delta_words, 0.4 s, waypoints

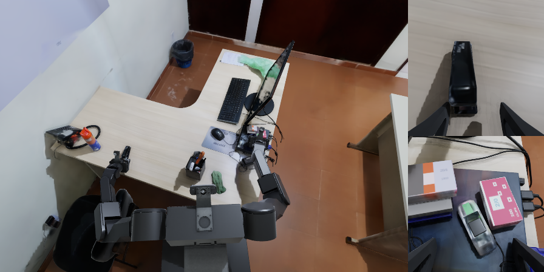R 340 1273 790, 20 67 71, 96 0 -27, 79. L -495 1285 655, 13 58 80, 99 -4 -14, 52. Camera 1321, 0 84 54, 100 1 0

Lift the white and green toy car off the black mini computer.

R left 2 up 1 away 5 tipaway 0 open 1 L left 8 up 36 near 16 tipaway 1 ccw 1 tipleft 1 open 1
